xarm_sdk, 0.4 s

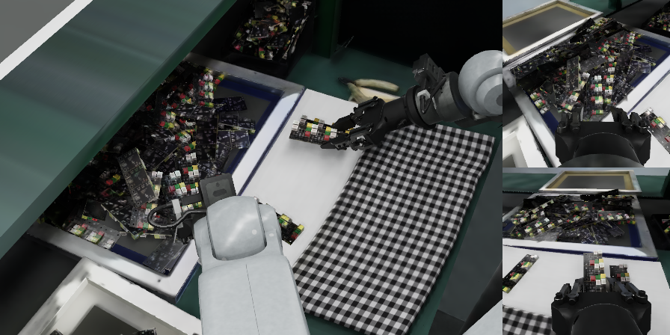R 381 -190 52, 75 17 -64, 21 -98 -1, 39. L 501 82 81, 57 -44 -69, -64 -76 -5, 53. Camera 149 550 889, 30 -56 -77, -88 -47 0
right.set_servo_cartesian([381.3, -190.1, 52.2, -179.4, -50.1, 11.7])
right.set_gripper_position(367)
left.set_servo_cartesian([501.3, 82.2, 81.1, -176.1, -46.1, -42.9])
left.set_gripper_position(505)

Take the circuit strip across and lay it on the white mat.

right.set_servo_cartesian([384.9, -189.6, 30.4, -179.1, -50.0, 11.2])
right.set_gripper_position(0)
left.set_servo_cartesian([517.4, 73.0, 62.3, -174.9, -45.5, -44.2])
left.set_gripper_position(510)
